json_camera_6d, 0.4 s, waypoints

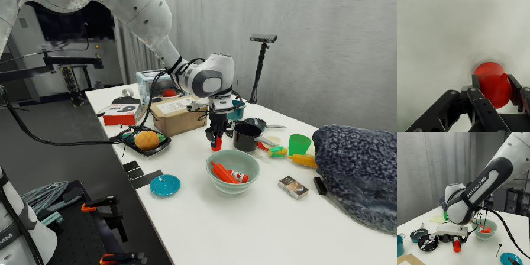R 74 43 792, 0 86 50, 60 -40 70, 38. Camera 470, 0 -87 -50
{"arm": {"position": [0.074, 0.043, 0.792], "rotation": [-0.803, -0.303, 0.513, 0.596, -0.403, 0.695], "gripper": 0.038}}

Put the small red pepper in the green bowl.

{"arm": {"position": [0.080, -0.030, 0.721], "rotation": [-0.593, -0.403, 0.697, 0.805, -0.299, 0.513], "gripper": 0.000}}
